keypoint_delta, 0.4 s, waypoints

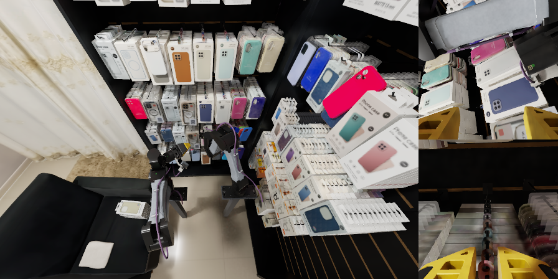R -3 787 711, -4 7 100, 100 0 4, 13. L -107 633 432, 84 -4 55, -20 91 37, 48. Camera 1181, 1 80 61, 100 -2 0

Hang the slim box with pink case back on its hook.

R500507501513505501487505500 L500500500
